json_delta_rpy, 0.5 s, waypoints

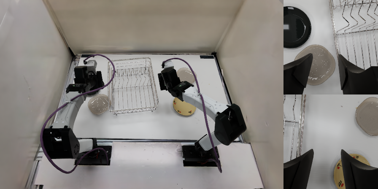R 374 -127 169, 80 6 -60, 17 -98 13, 51. L 358 283 187, 76 -13 -64, -7 -99 12, 50. Camera -168 19 952, 51 1 -86, 0 -100 -1

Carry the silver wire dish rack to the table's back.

{"right": {"position": {"x": 40.7, "y": 93.5, "z": 22.2}, "rotation": {"roll": 9.5, "pitch": 0.2, "yaw": -3.8}}, "left": {"position": {"x": 29.9, "y": -39.7, "z": 0.7}, "rotation": {"roll": 4.9, "pitch": -4.7, "yaw": 10.9}}}
